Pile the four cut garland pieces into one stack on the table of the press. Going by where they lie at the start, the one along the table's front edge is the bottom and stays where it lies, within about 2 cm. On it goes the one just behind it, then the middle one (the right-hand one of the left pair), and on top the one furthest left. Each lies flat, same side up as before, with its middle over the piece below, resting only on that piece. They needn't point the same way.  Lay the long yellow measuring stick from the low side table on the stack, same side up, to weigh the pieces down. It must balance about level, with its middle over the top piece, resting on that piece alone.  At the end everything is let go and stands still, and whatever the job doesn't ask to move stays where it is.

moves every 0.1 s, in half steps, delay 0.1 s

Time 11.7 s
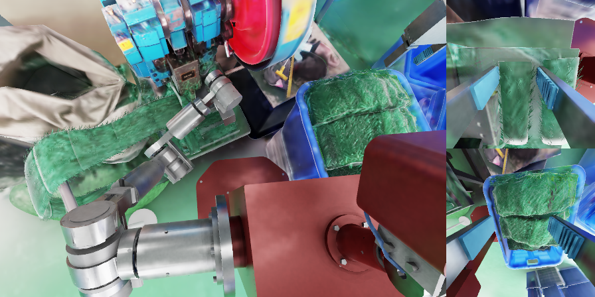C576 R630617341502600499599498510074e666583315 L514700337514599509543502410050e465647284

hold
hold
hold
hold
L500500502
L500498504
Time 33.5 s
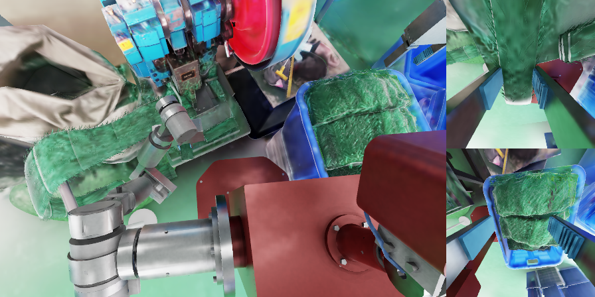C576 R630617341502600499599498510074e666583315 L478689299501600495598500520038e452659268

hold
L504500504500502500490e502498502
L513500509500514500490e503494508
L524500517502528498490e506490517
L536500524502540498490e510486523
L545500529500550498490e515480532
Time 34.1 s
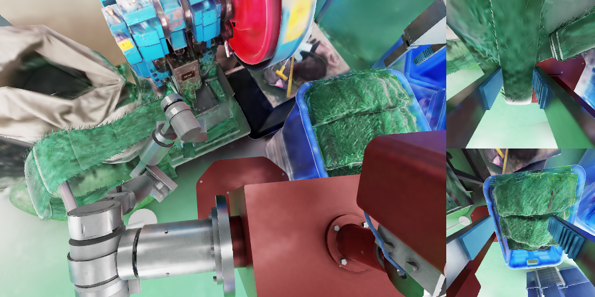C576 R630617341502600499599498510074e666583315 L481689301501600495600499504038e453658271

L553500534500558498490e516476536
L555500534502562498490e518472538
L553500532502562500490e518470538
L551500531502562502490e518468538
L547500529502560502490e518468536
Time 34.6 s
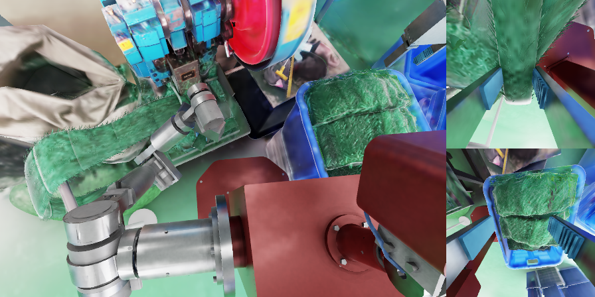C576 R630617341502600499599498510074e666583315 L495690309499600496587499450038e457651280

L542500526500554502490e517470530
L534500524500548500490e515472526
L528500519500540502490e512476521
L519502514500528502490e511482515
L511500509502516500490e505490509
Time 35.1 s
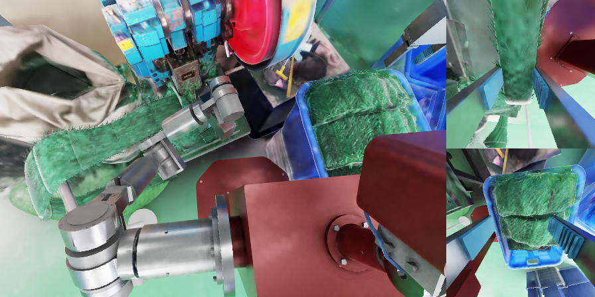C576 R630617341502600499599498510074e666583315 L504690316496600497556500417038e461644287

L504500502e502496504
hold
hold
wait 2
L500510500
L500518500
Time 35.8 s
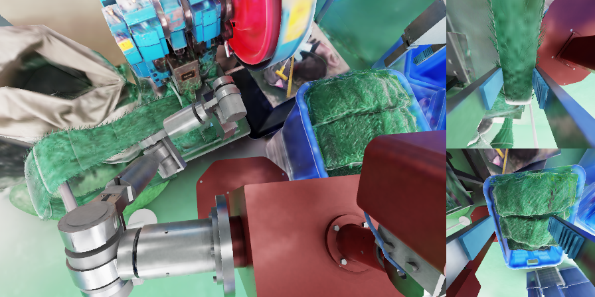C576 R630617341502600499599498510074e666583315 L505690316495600498552501414038e462643287

L500516500
L500512500
L500506500e513512489
L500502500e517512488
L500502500498500500515
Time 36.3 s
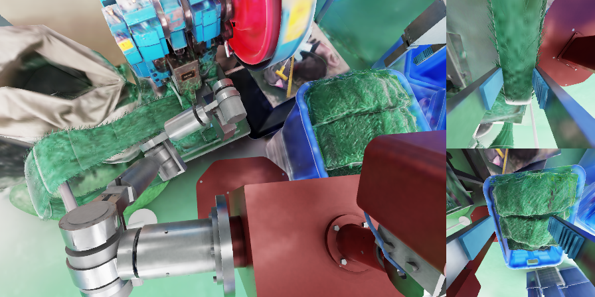C576 R630617341502600499599498510074e666583315 L505693317495600498552501414038e462645286

L500502500500500500515
L500500500500500500507
hold
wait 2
L500474500
L500448500
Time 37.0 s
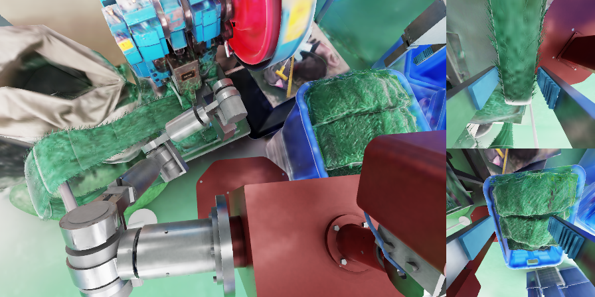C576 R630617341502600499599498510074e666583315 L505693316495600497552500414052e463645286

L482426494502506496500
L465414486503512492500
L457412484505514492500
L457412484505514492500
L457412484503514492500e453454531
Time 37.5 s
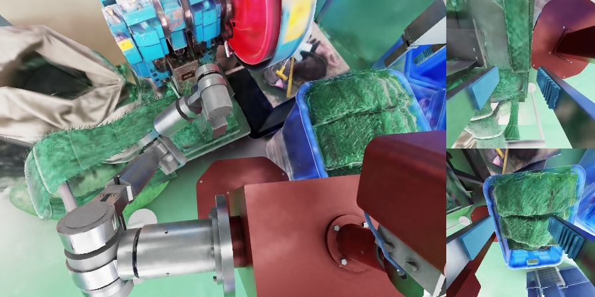C576 R630617341502600499599498510074e666583315 L498672313500600500544500410052e461640290

L457412484503514492500e444442535
L453410485505516492500
L457410486505516490500
L477448492503508494500e474464515
L494488497e477482506
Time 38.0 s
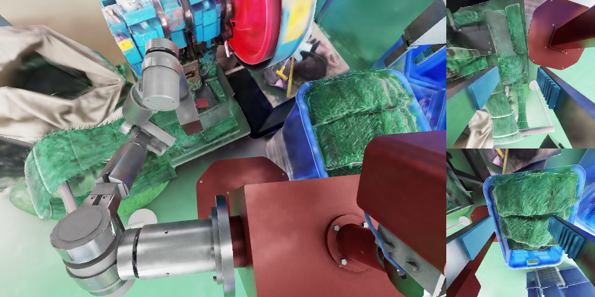C576 R630617341502600499599498510074e666583315 L488650309508600503532500405052e453629296

hold
hold
hold
R498502504e498502502
R493512511502498500500e494508503
R483524524504496498500e487516507
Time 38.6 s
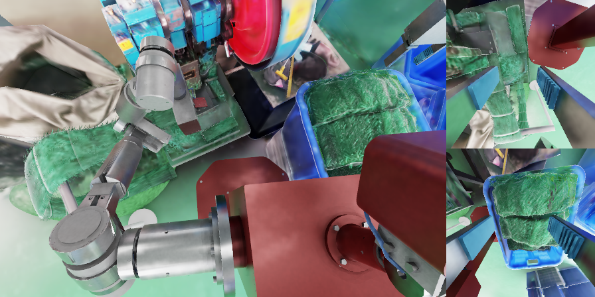C576 R630617342502600500599498510074e665583315 L487649309508600503532500405052e450627297

R476536536504494496500e477524512
R469548543506492497500e471532513
R463560550508490497500e468542515
R458570556511486495500e460548514
R456578558511484493500e457556512
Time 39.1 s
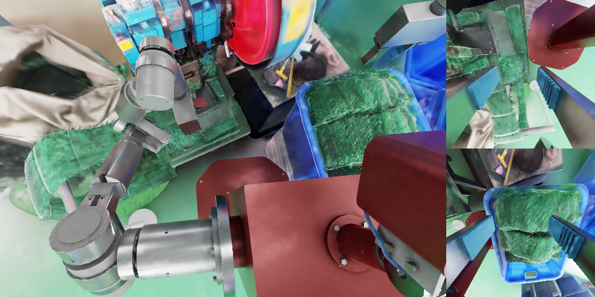C576 R622629353505600506598494518074e658591318 L487649309508600503532500405052e450627297

R454586560511484491500e451562509
R452592559513482491500e447568505
R450592555515478489500e446572499
R449596551515476487500e443574492
R449598545514474485500e441574486
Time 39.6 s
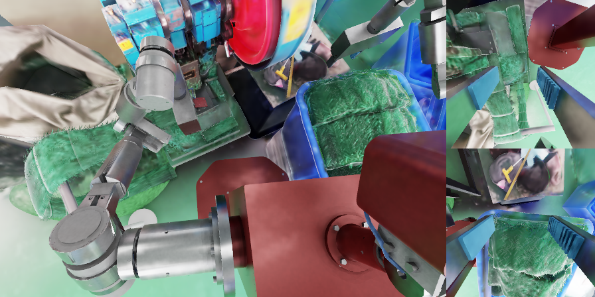C576 R610653369511597520592482534074e645608319 L487649309508600503532500405052e450627297

R448596539514472485500e440574480
R450588533514472483500e441574472
R451584525514472481500e441570466
R450580515512470481500e442568460
R453572507512470481500e446564456
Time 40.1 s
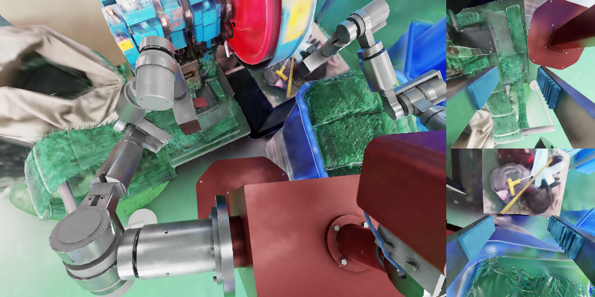C576 R597676379519591537576463554074e629627312 L487649309508600503532500405052e450627297

R457564504512472481500e451556453
R456558500510472481500e449550451
R458548494508472481500e453542451
R461540490508474481500e459536452
R465534488506476482500e462530454
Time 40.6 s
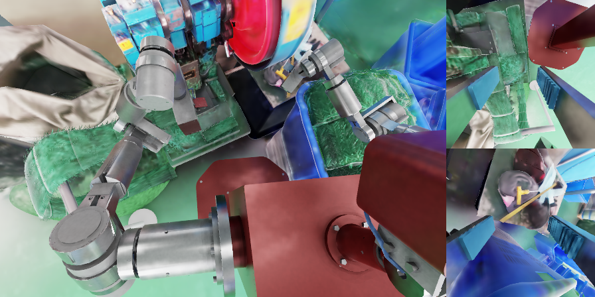C576 R585691379523583551551445567074e616641300 L487649309508600503532500405052e450627297

R469528489506478484500e468524459
R475520489505484488500e473520465
R479514490503486490500e479514472
R484510494503490492500e484508480
R492506497502496496500e491504489
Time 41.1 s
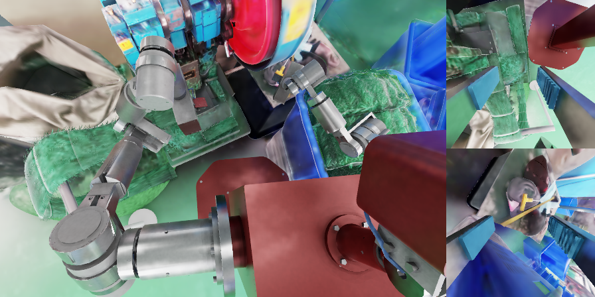C576 R579697377523578558532437571074e609646291 L487649309508600503532500405052e450627297

R496502498e496502496
hold
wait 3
R506510503e498500500
R518536506500504496500e494502495
R532568505499508492500e487502489
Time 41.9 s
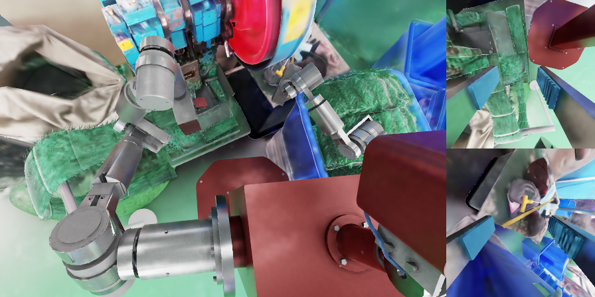C576 R578699377524577559530436571074e607647289 L487649309508600503532500405052e450627297

R536592498499506490500e482502484
R530608483497502490500e482504482
R519614468493496489500e480502484
R508608457493492491500e482502484
R499590454492492497500e487502485
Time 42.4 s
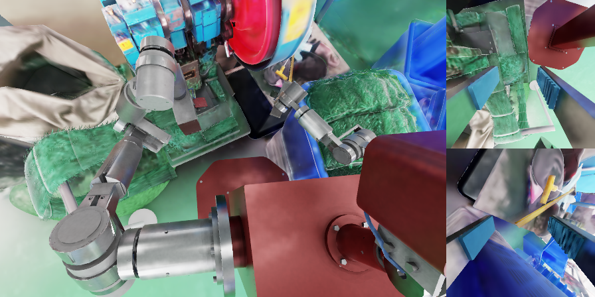C576 R587726373533576556525435572074e603648286 L487649309508600503532500405052e450627297

R495556467494492499500e493502489
R497522488e496500496
R498504496
hold
hold
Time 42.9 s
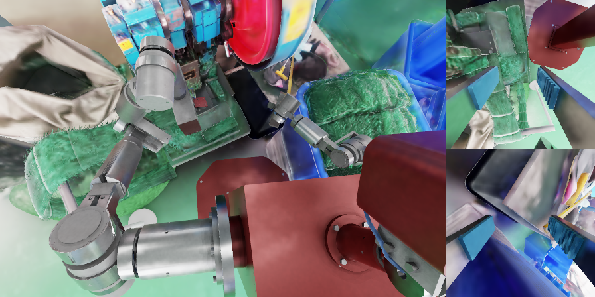C576 R586736367531577555522438575074e602649284 L487649309508600503532500405052e450627297

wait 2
R507510509498496500500e509496513
R530530523496490498500e531494535
R557540534496488498500e549492547
R557530530496492498500e545496537
R529512513e516496516
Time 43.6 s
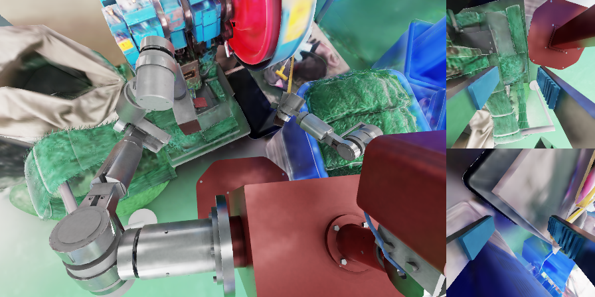C576 R593742371528579555516440578074e608648289 L487649309508600503532500405052e450627297

R506502503
hold
hold
hold
R500502502
R498504502502498502500
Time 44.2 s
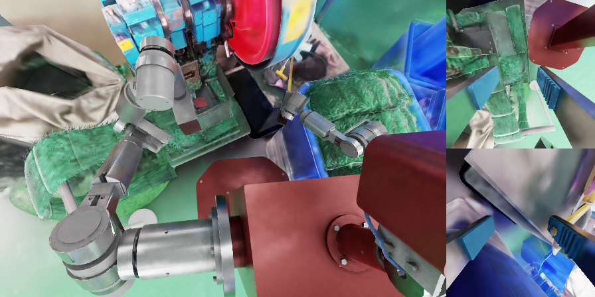C576 R595743373528579555516440578074e610647291 L487649309508600503532500405052e450627297

R498504504e513510493
R502508500500498502500
R500504502e512506499
R500506500502500502500
R500506500
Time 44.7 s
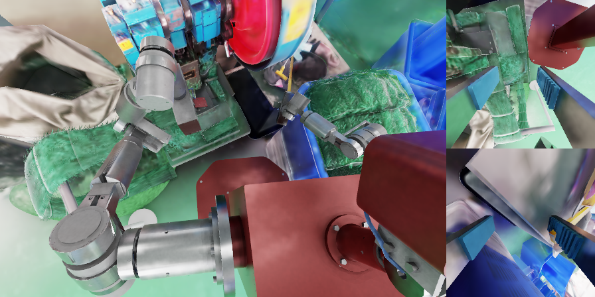C576 R594744373526579556515440578074e610648290 L487649309508600503532500405052e450627297

R500504502
R500504500e505496509
R500506500e505496507
R500506500
R498506500e503494508
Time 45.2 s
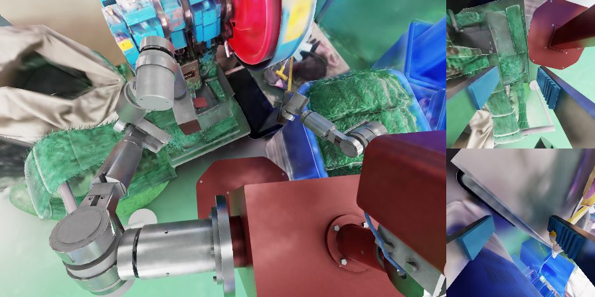C576 R595744374526578557515438577074e609647291 L487649309508600503532500405052e450627297

R498504498e507496507
R496502498e512502503
R498504498e514504503
R500504498e514504503
R498504496e518504504
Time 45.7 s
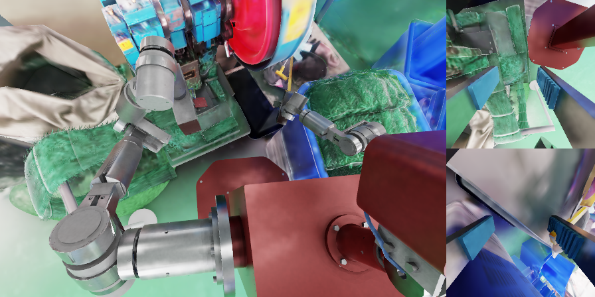C576 R595745375526578557515438577075e608646292 L487649309508600503532500405052e450627297

R498504496e518504504
R498504496e518504504
R498504496e518504504
R498502498e518504504
R498500498e520522486
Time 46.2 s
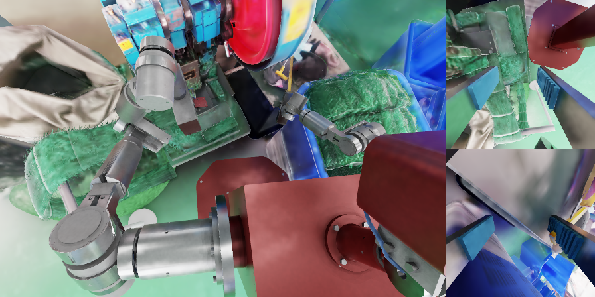C576 R595745375526578558515438577075e608646292 L487649309508600503532500405052e450627297

R498498496e522526482
R499502490e521518490
R497502490e512508497
R491502485496500500500
R486502478494502499500
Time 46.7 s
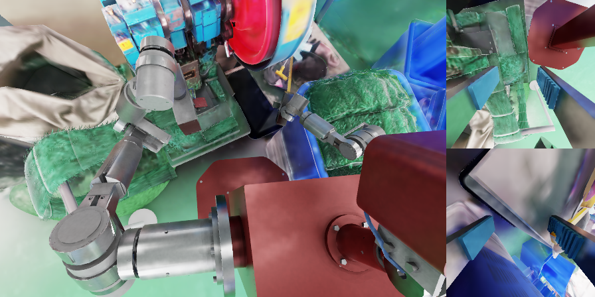C576 R594744373525578557515439578075e609648289 L487649309508600503532500405052e450627297

R486500476
R488500481496502498500
R493502487e489488509
R496500496
R498488498
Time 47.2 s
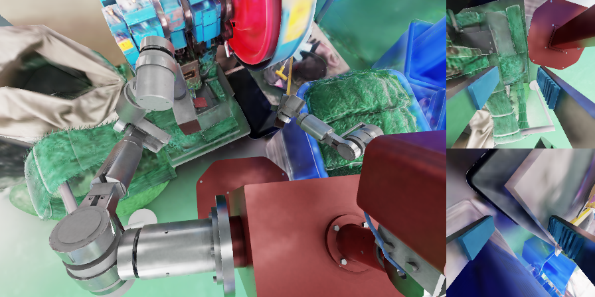C576 R591745369527580554515441579075e608648289 L487649309508600503532500405052e450627297

R498474498
R503488506500500502500
R508502521504498502500
R511504525
R511504527504498502500
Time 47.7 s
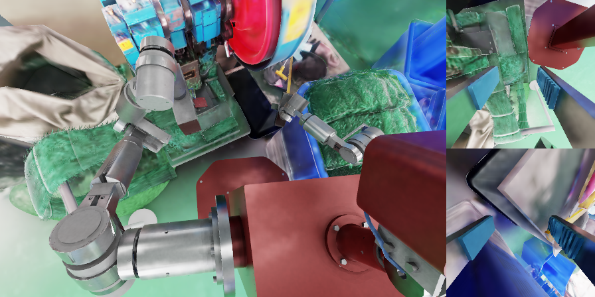C576 R591742370526580554515441579075e611650288 L487649309508600503532500405052e450627297

R508504525
R511510513502500502500
R508514505
R506514501
R502506500
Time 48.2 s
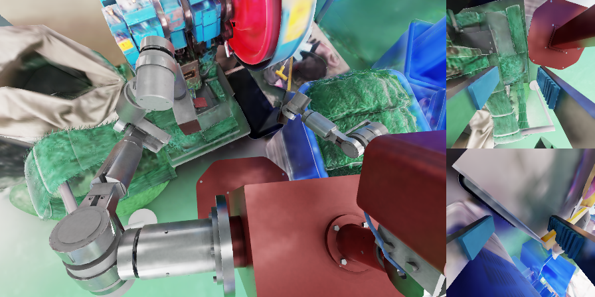C576 R595744375524579557515439578075e611648291 L487649309508600503532500405052e450627297

R498504496
R497502490
R494502481498502498500
R491506473496504496500e484490500
R492502481e488492503
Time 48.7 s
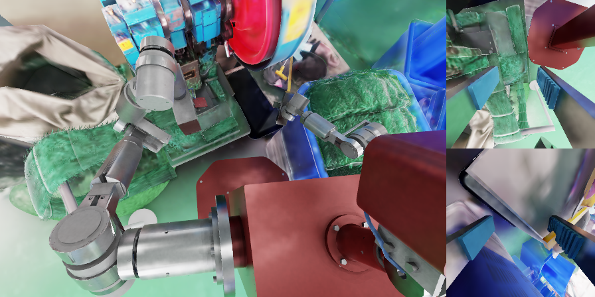C576 R594744373526578557515439578075e610648290 L487649309508600503532500405052e450627297

R492502481
R492502479498502498500
R495502485e488492501
R497500494
R498488496
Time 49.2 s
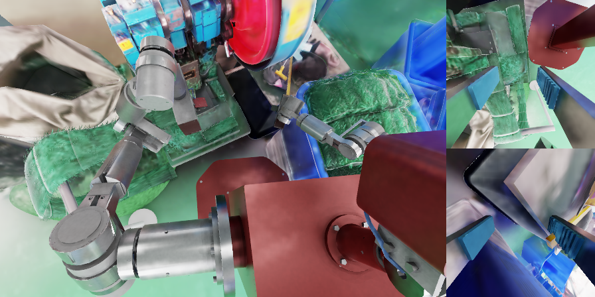C576 R592745369528579555516440578075e609648290 L487649309508600503532500405052e450627297

R498474496
R501486508500498502500
R506502523502498502500
R507504529504498502500
R505502529504496504500
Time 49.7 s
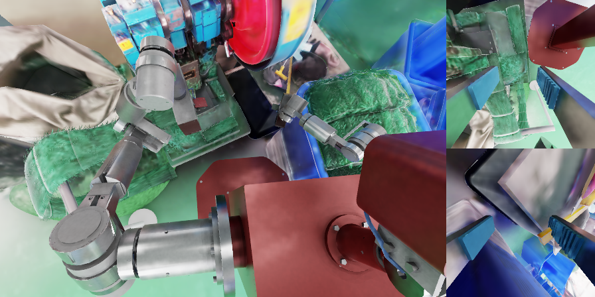C576 R592743370526579555515440579075e612650289 L487649309508600503532500405052e450627297

R505504527
R511510515e494482519
R510516505
R504510502
R500504500
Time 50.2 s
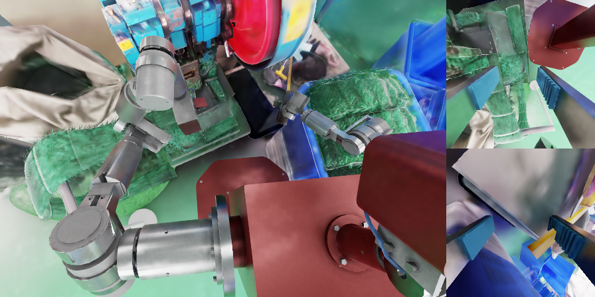C576 R594744375524578557515439578075e611646293 L487649309508600503532500405052e450627297

R500504500e500498502
R498504496
R499504490
R497504486500502498500
R498504484e494498497
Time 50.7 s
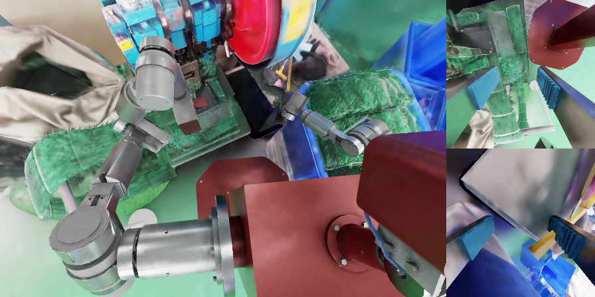C576 R593744374524578558515438577075e610647292 L487649309508600503532500405052e450627297

R497502486
R498504484500502498500
R499504488e488496499
R499502490
R499502490498502498500
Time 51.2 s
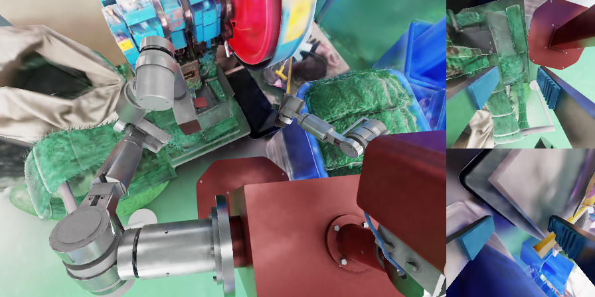C576 R592745371526577558515438577075e609647291 L487649309508600503532500405052e450627297

R499504490e488494499
R497500494e496502496
R499502490
R501502492
R501504494e492496501
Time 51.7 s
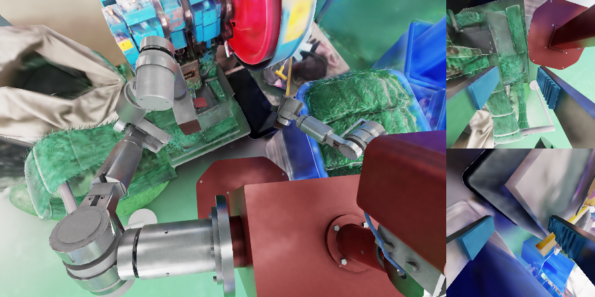C576 R592745369527578557515438577075e609648290 L487649309508600503532500405052e450627297

R500502496500502498500e488490503
Re486494499
R498492496
R496482498
R500492496
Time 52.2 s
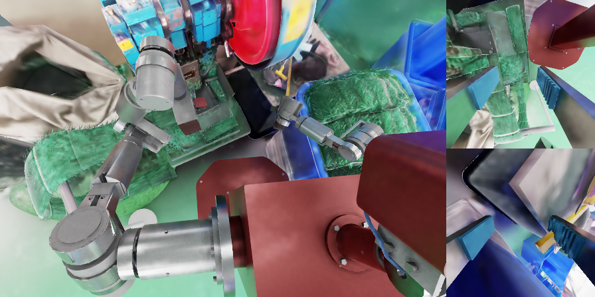C576 R592744368528578556515438577075e609649288 L487649309508600503532500405052e450627297

hold
hold
hold
hold
hold
hold
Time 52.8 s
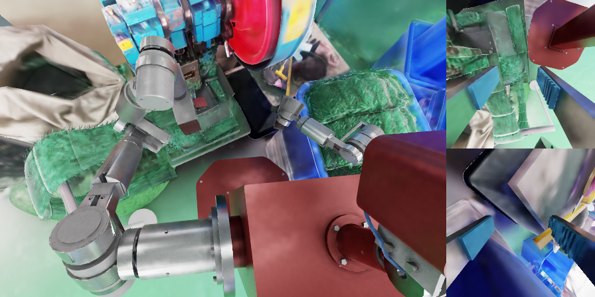C576 R592743367528578556515438577075e611650288 L487649309508600503532500405052e450627297

hold
R503498512500498502500
R506498525
R507498527500498504500
R505496529
R506498525500498504500
R507506515e505492511
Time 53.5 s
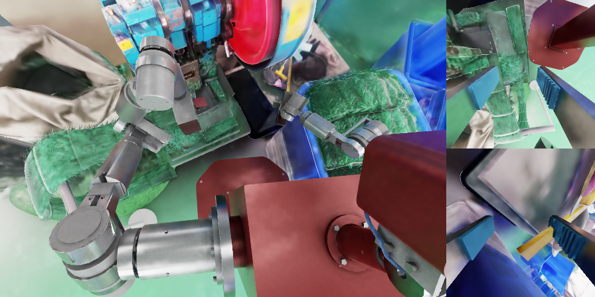C576 R593743373526579556515439578075e611648291 L487649309508600503532500405052e450627297

R510516505
R506512501
R498504502
R496502496
R495502491
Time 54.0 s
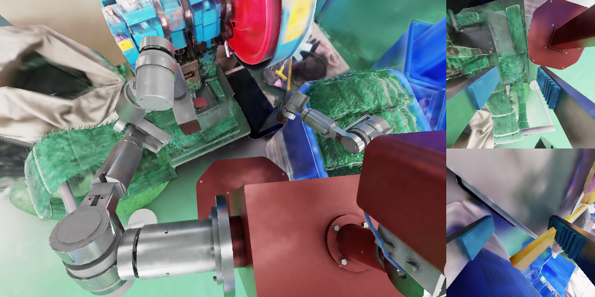C576 R595744375525578557516439577075e610645294 L487649309508600503532500405052e450627297

R493504485
R493502485498500498500
R495502485e490494501
R493500485496502500500
R495502487e490500495
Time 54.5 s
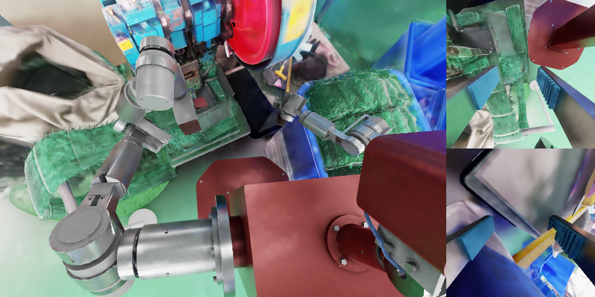C576 R593744372526578556515439578075e610646292 L487649309508600503532500405052e450627297

R497502490
R497502490498502498500
R497502490e486496497
R493500491e497506490
R497502494
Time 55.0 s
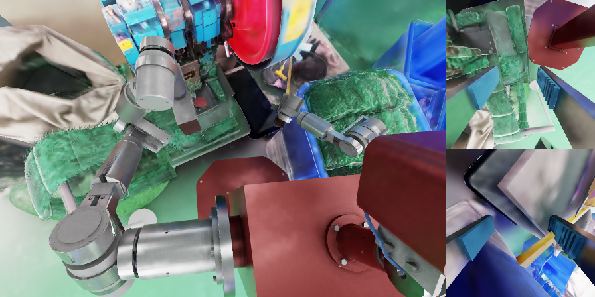C576 R591744370527579555516440579075e608646292 L487649309508600503532500405052e450627297

R497502494
R497500494
R498500496
R500502496
R498492498e505506494
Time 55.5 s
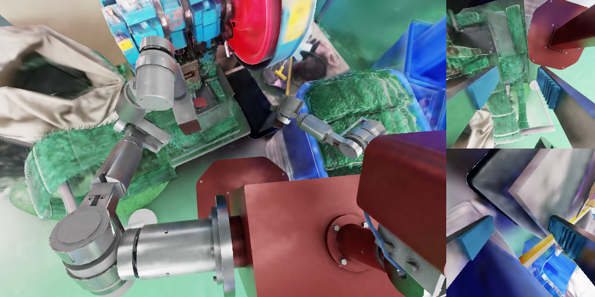C576 R591744368527579555516440579075e609647290 L487649309508600503532500405052e450627297

R496482498e513514491
R500490498
hold
hold
hold
